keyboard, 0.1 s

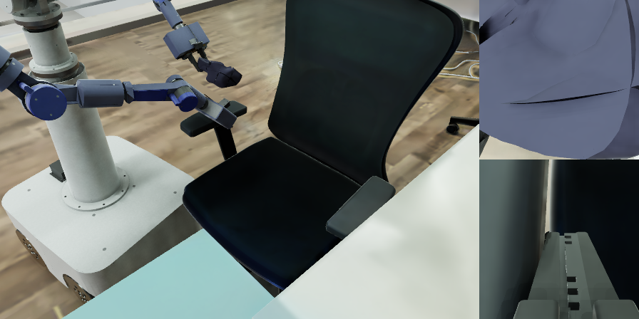R -36 706 1042, 48 75 46, 70 -1 -71, 0. L -130 612 1265, 53 71 -46, -66 0 -76, 42. Camera 1353, 0 64 77, 100 0 0

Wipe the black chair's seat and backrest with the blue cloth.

R> w1 L> x12
